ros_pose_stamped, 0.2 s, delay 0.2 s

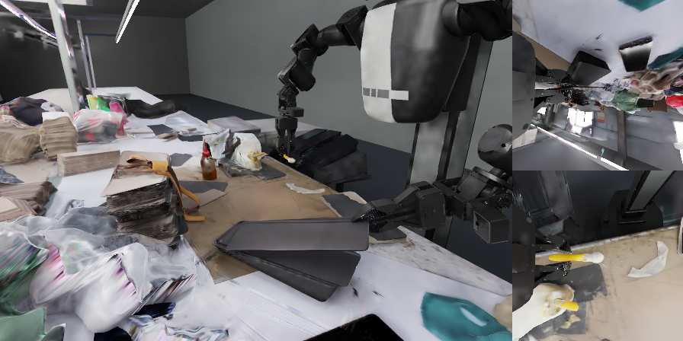R 227 -371 63, 0 0 -100, 100 -4 0, 19. L 361 314 116, 93 -27 -25, 24 -6 97, 2. Camera 724 773 411, -29 -90 -32, -95 31 0
right_pose: {position: {x: 0.2265, y: -0.3710, z: 0.0627}, orientation: {x: -0.722, y: -0.691, z: 0.000, w: 0.001}}
right_gripper: {position: 0.0194}
left_pose: {position: {x: 0.3612, y: 0.3145, z: 0.1164}, orientation: {x: 0.628, y: 0.477, z: 0.368, w: 0.492}}
left_gripper: {position: 0.0018}

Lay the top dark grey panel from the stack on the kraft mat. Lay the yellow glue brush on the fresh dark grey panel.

right_pose: {position: {x: 0.2274, y: -0.3713, z: 0.0635}, orientation: {x: -0.722, y: -0.692, z: -0.001, w: -0.001}}
right_gripper: {position: 0.0000}
left_pose: {position: {x: 0.3608, y: 0.3152, z: 0.1423}, orientation: {x: 0.628, y: 0.476, z: 0.369, w: 0.493}}
left_gripper: {position: 0.0000}
